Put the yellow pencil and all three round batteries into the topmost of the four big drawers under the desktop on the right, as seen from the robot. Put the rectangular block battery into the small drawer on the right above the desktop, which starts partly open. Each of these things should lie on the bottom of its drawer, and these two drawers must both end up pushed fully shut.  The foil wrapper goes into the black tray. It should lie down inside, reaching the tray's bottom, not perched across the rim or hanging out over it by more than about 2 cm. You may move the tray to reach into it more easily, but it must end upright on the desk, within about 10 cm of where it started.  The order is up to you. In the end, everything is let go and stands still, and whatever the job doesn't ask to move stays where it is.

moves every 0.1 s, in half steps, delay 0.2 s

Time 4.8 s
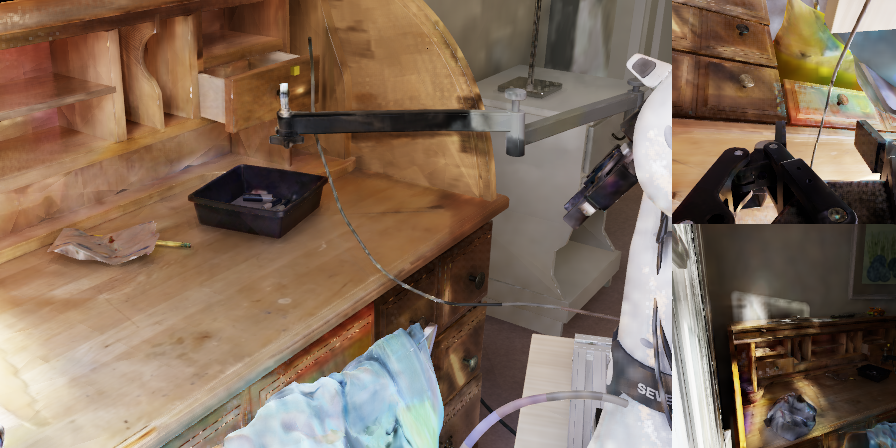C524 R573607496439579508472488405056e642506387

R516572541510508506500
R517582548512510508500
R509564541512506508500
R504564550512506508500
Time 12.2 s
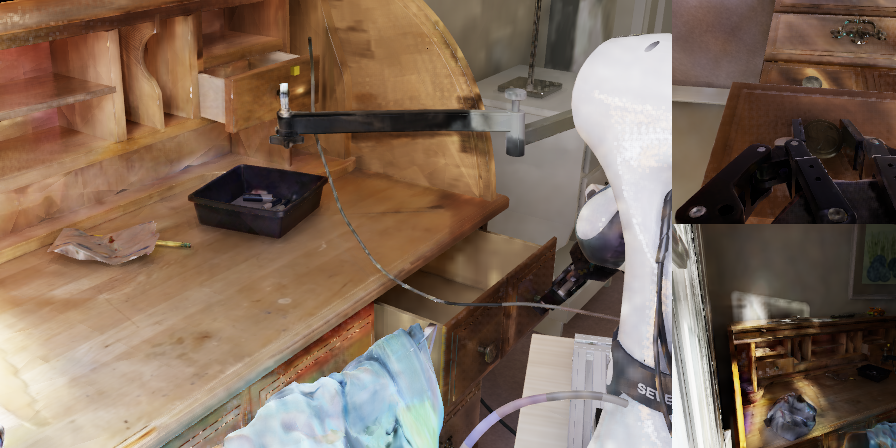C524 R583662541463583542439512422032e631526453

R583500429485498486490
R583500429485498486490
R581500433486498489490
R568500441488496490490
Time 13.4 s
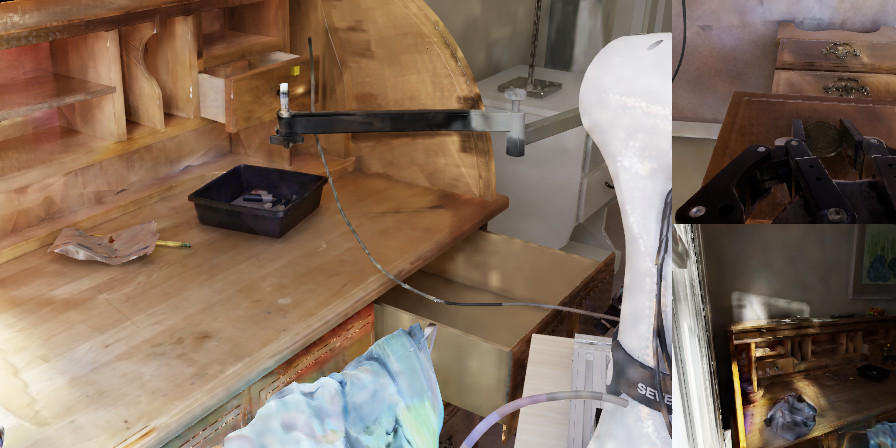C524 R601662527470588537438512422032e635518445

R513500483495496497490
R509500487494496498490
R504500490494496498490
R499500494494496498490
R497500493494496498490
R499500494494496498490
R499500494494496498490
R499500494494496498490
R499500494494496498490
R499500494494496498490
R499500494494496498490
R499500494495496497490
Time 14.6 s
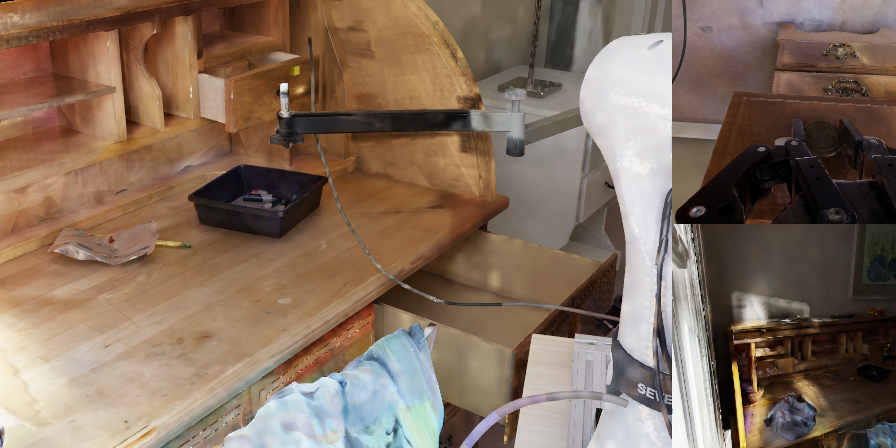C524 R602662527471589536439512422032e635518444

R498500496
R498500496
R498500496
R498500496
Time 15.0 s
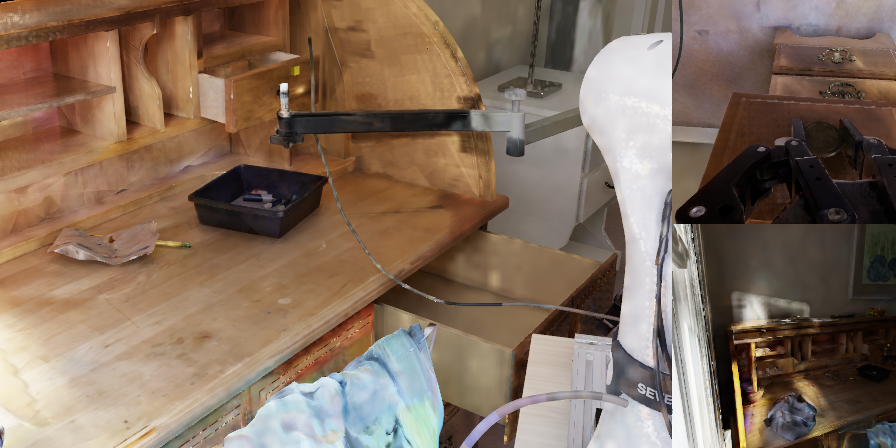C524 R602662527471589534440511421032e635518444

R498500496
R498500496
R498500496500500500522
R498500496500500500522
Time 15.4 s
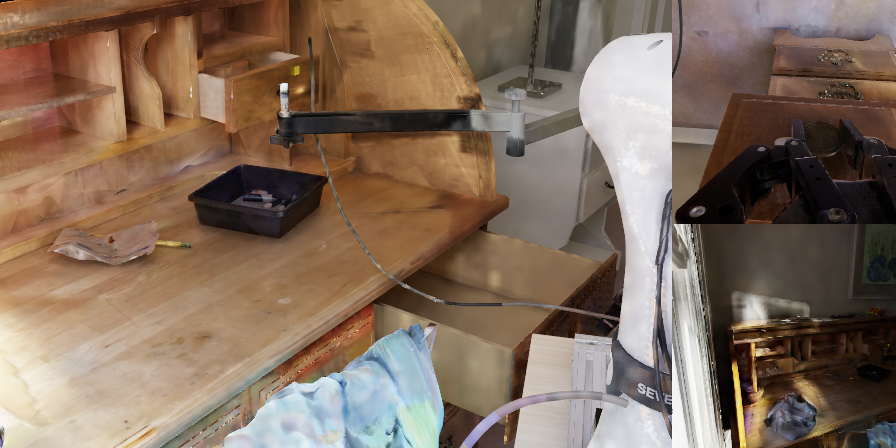C524 R602662527471590534440511421032e635517445

R498500496502500501522
R501498498502502501515
R508496505502504501505
R513494509
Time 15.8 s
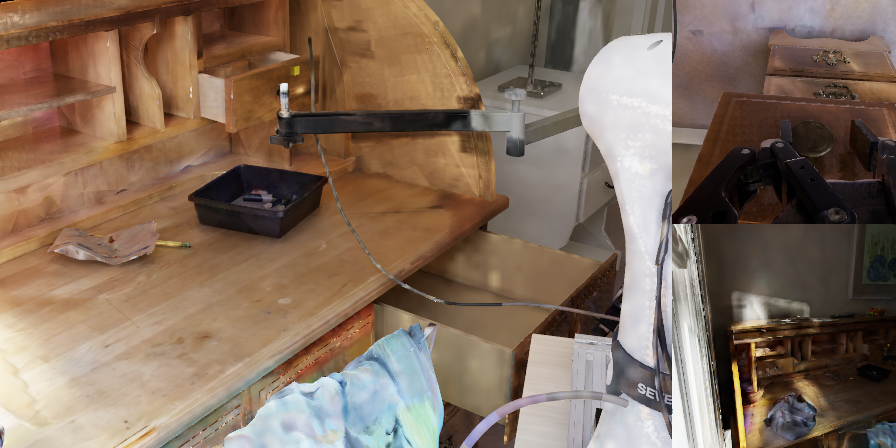C524 R600663526470590532441510420054e635517445

R511494509
R509496508
R505498508
R503500507
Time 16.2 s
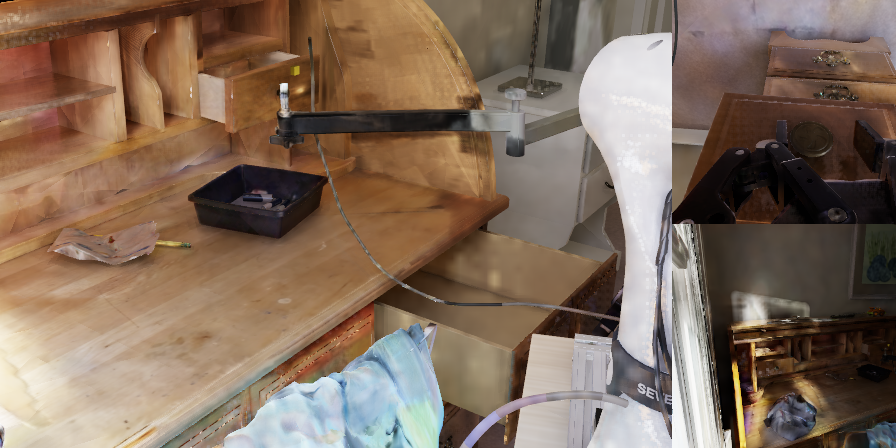C524 R601662526471590533441510420054e635517445

R498500506
R497500505
R502478497
R510456488
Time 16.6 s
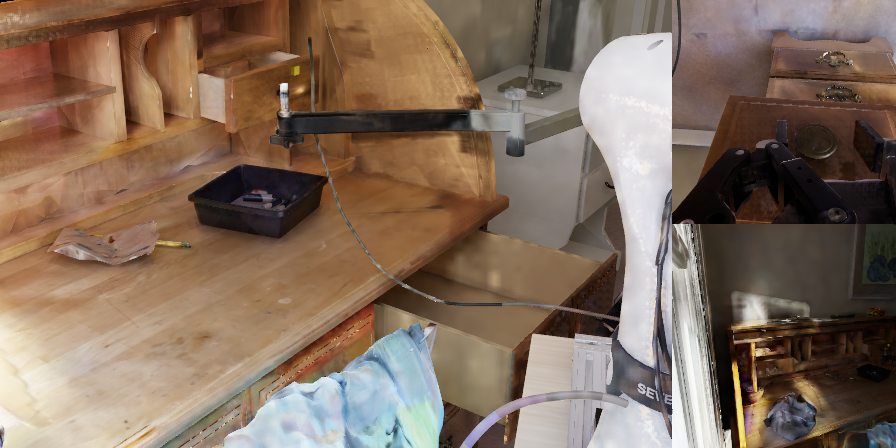C524 R602662526471590533440511420054e635516444

R511442479
R513436465
R491426454497496501500
R472418447499496502500
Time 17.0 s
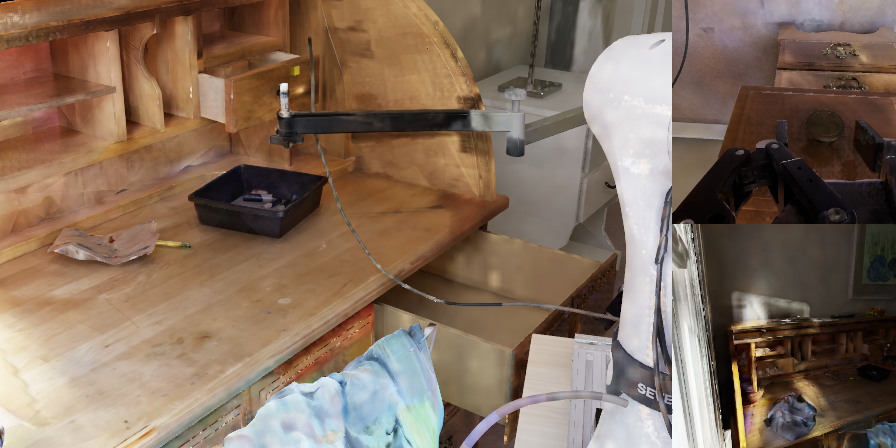C524 R604656527471588537437511423054e637514439

R444400438501498506500
R425388431503500507500
R418376431505504508500
R418372431506506506500
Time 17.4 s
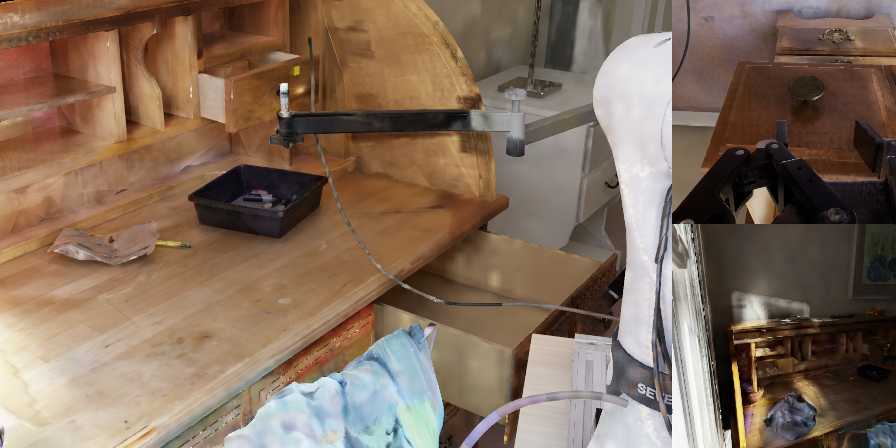C524 R599643523468586540436511424054e636505431

R433366441508508503500
R448362451507512500500
R473356464509514494500
R492356476511516490500
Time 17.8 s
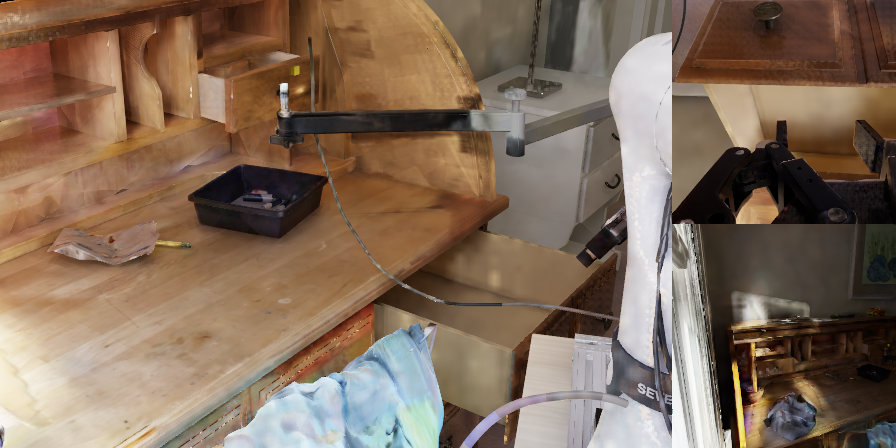C524 R587620519465580548432514428054e630491418

R512360489511518486500
R524366499513520483500
R531372510513520483500
R532378520515520481500
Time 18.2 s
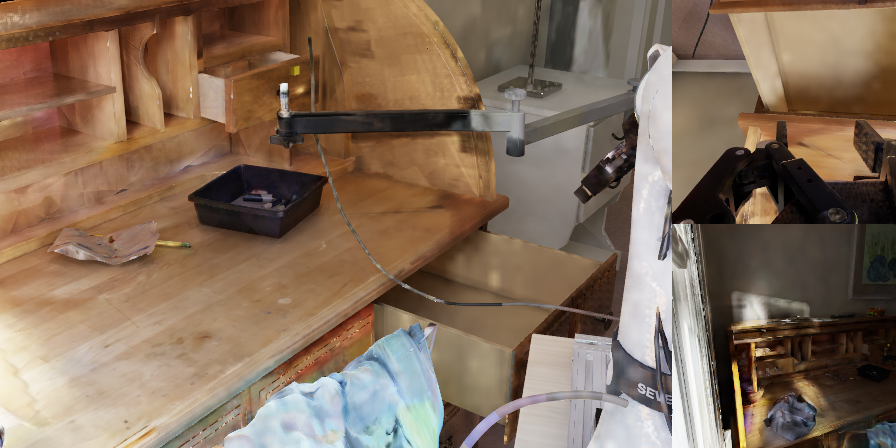C524 R587598521472576558427522435054e622480405

R519392529512518481500
R505404537511518483500
R479424544507516485500
R465438551506514487500
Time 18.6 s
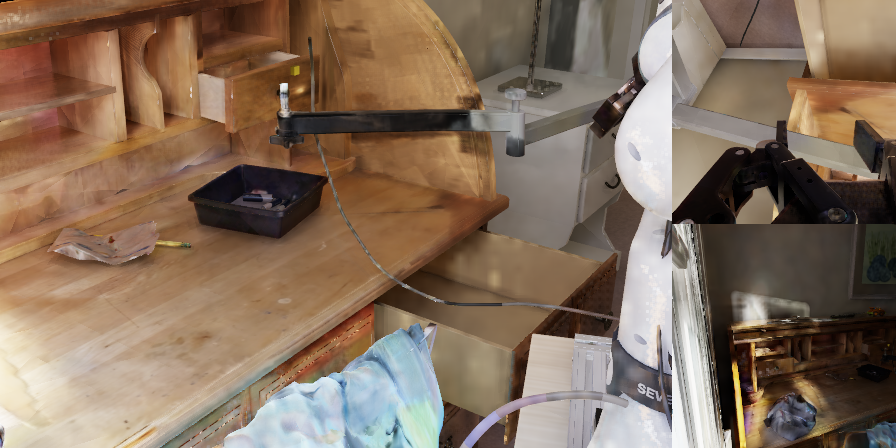C524 R591577526483572568423534445054e609471397

R448460555502510489500
R440476557499508490500
R442488553498506492500
R439498551497506493500
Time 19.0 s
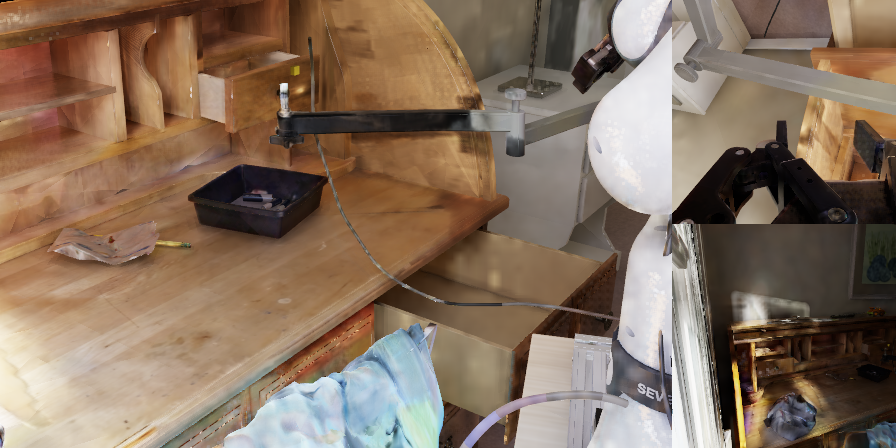C524 R582566534490569571422539451054e594465399

R434504551498504496500
R429508552
R447512542
R444514543
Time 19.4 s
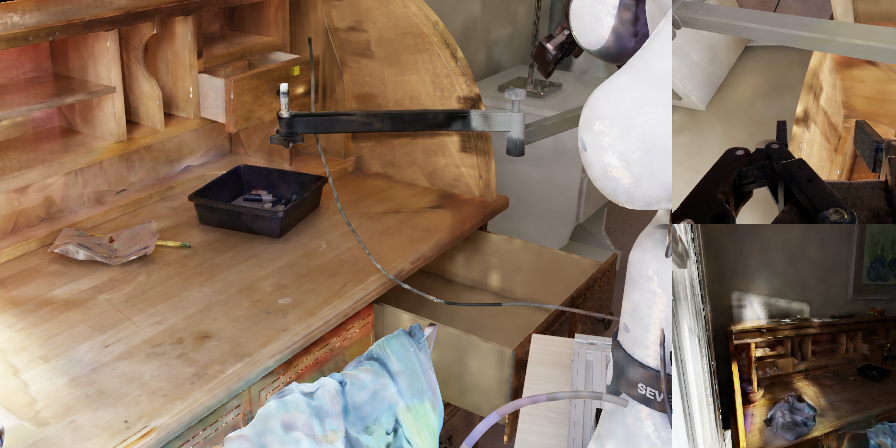C524 R572564540491570571422540452054e585463405

R440516542497502498500
R428516546496500500500
R440516538
R438518538
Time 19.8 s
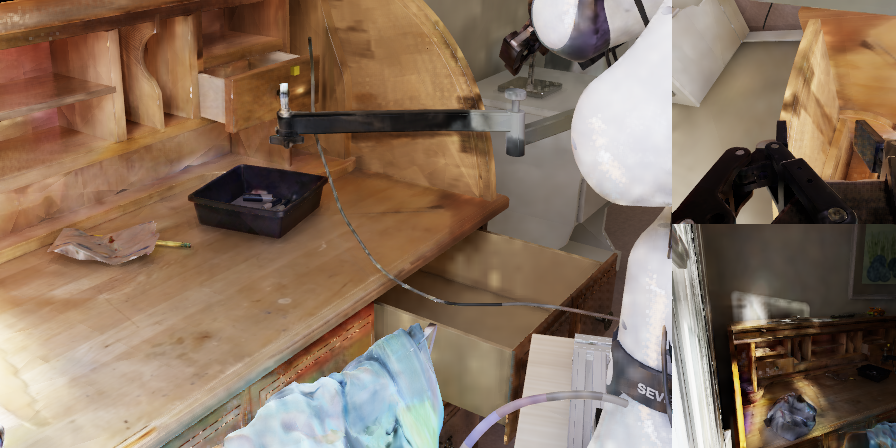C524 R562565545491570571422540451054e577462411

R432518540494500498500
R420518544494498498500
R437518536494498498500
R437520536494498498500
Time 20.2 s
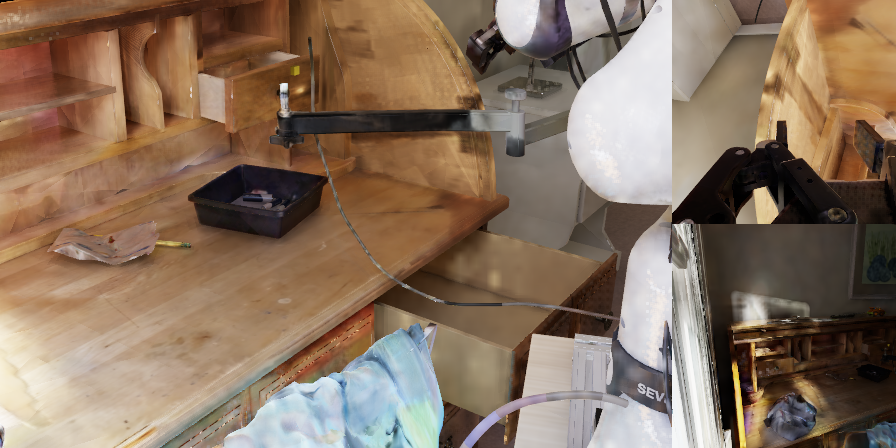C524 R551565550489570570423538450054e572463416

R435522535494496498500
R423522536493496500500
R437520531493498500500
R430522529493496500500
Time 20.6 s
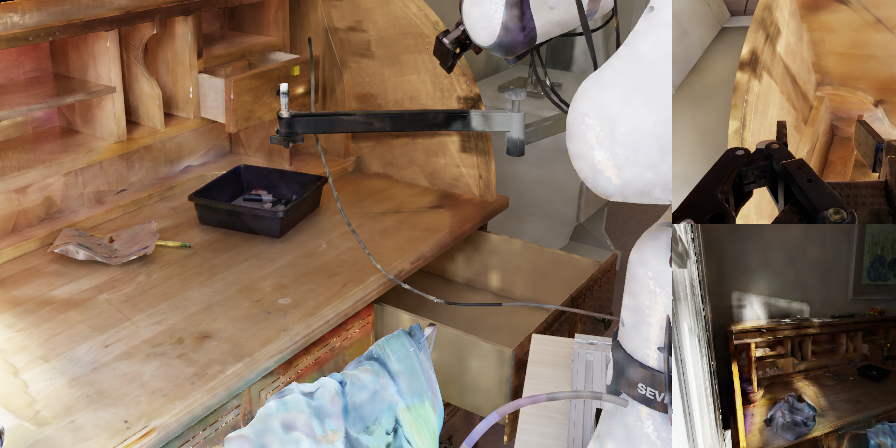C524 R541566554486571570424537447054e568464421

R422522529493492500500
R411524529493490500500
R429522526493492500500
R432524525493492500500
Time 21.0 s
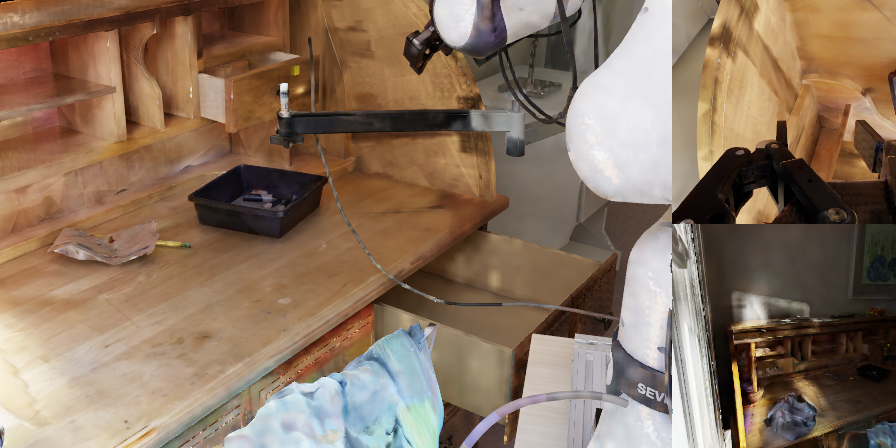C524 R527568557482571568426536443054e565466427

R430524524494490501500
R418526524494486501500
R434524522496488500500
R431524520496486500500
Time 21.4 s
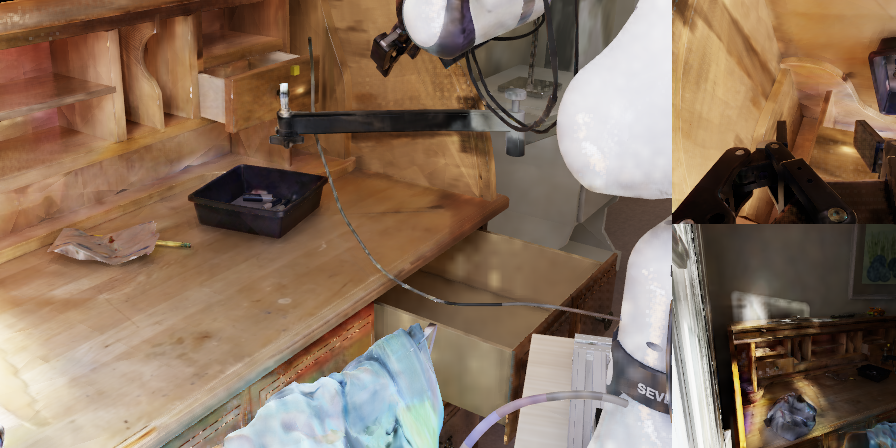C524 R517569559478571566427533440054e563467431

R426526519496482500500
R414528519496480500500
R432524518496482500500
R429528519496482500500
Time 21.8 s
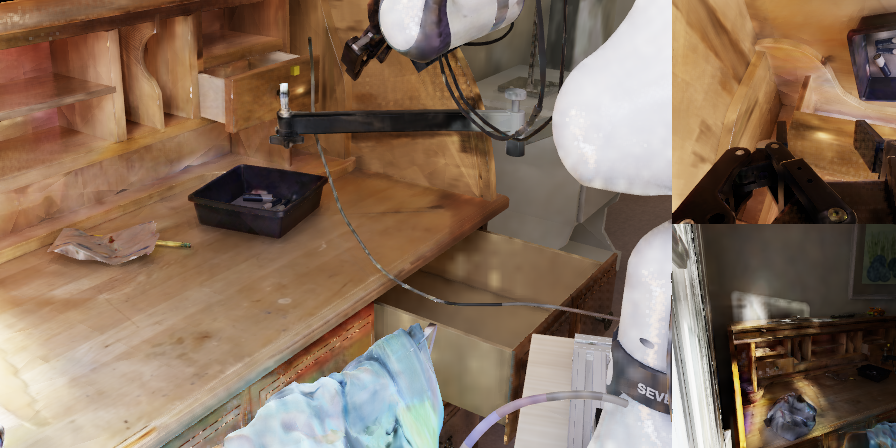C524 R506571560471571564431531435054e563470436

R425530521497482498500
R413532521497480498500
R408538525498478499500
R411540524498480499500e495546568
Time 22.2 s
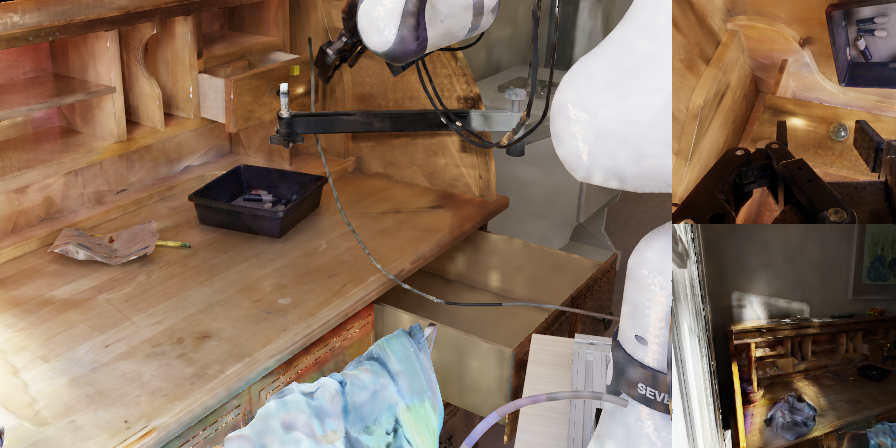C524 R495573562465571561435529430054e563473443

R431536523497484498500
R451540528497490498500
R466540531497494498500
R473538528498496496500
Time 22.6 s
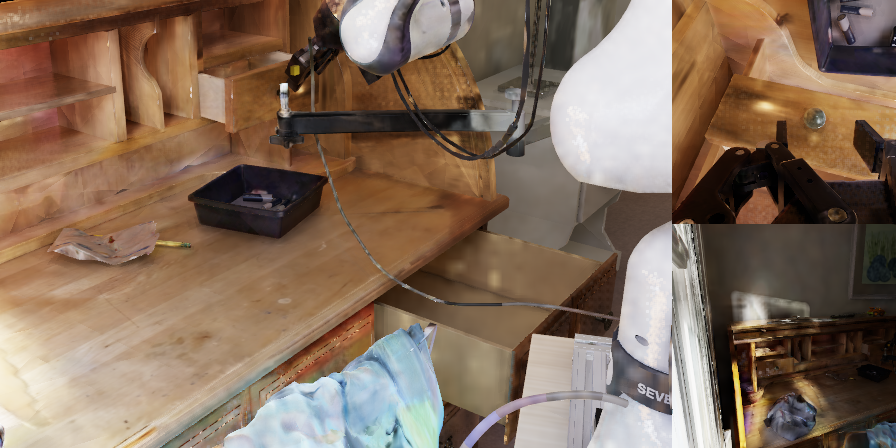C524 R484578565459570558440528425054e562478450

R475538524498496496500
R477534521499498494500
R481530519499498494500
R482528517499498494500
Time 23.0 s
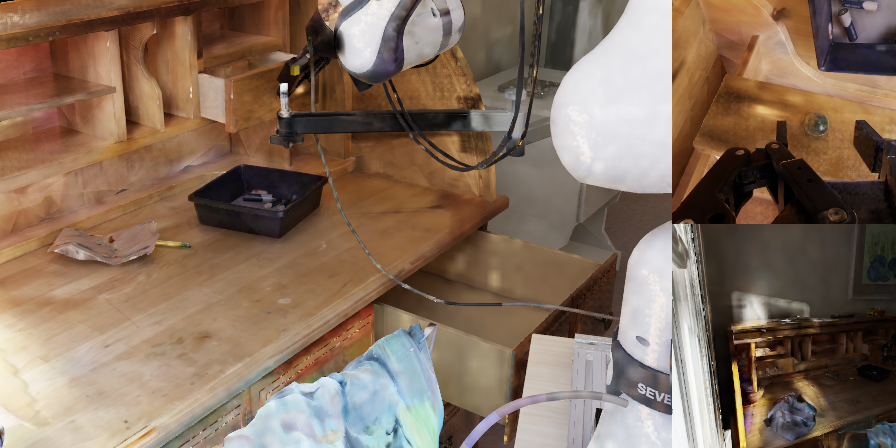C524 R482581568458570558441527424054e561482454

R483526515
R486528515
R490526512499498494500
R492522509499498494500
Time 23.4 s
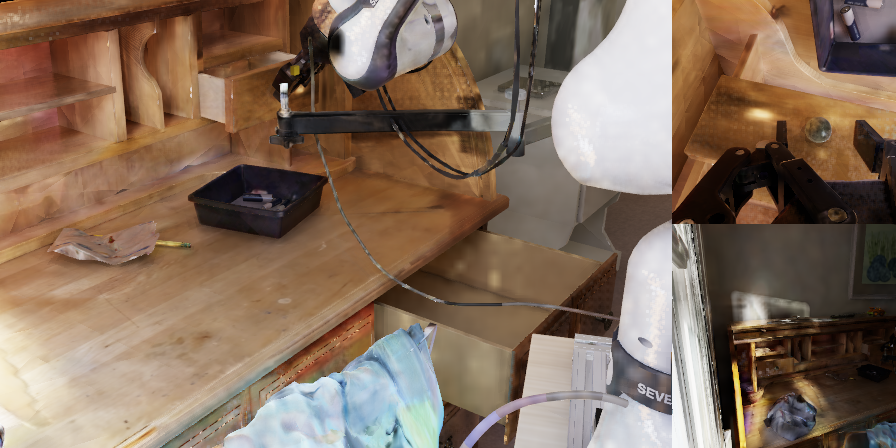C524 R480583570458570558441527424054e559484456

R491518506499498494500
R493514503499498494500
R494514501499498494500
R496512502
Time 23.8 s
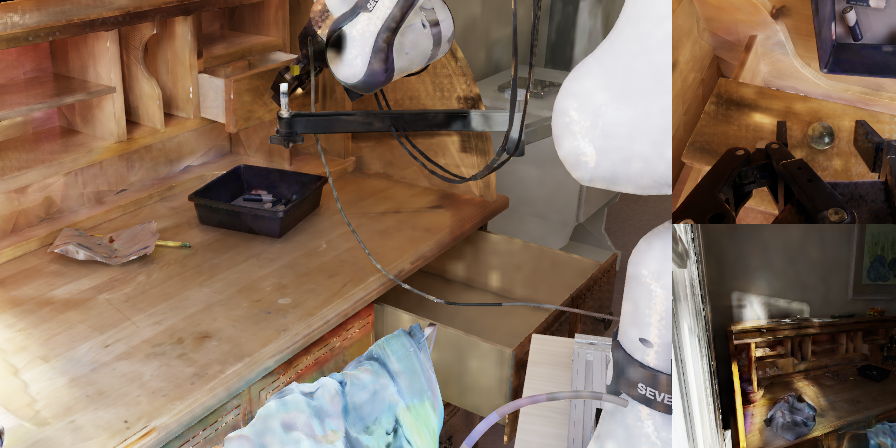C524 R479584571458570558441527424054e559485458

R497508501
R499504502
hold
hold
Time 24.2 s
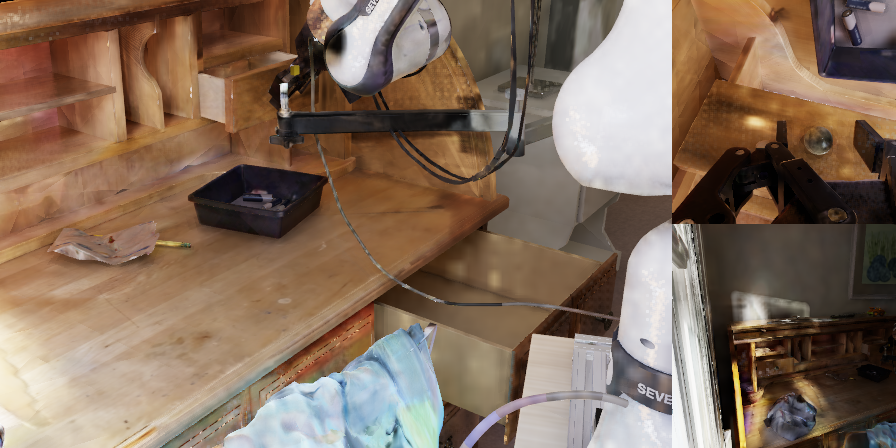C524 R479586571459571557442528423054e558486458

hold
hold
hold
R501500498500500500460
R501500498500500500460
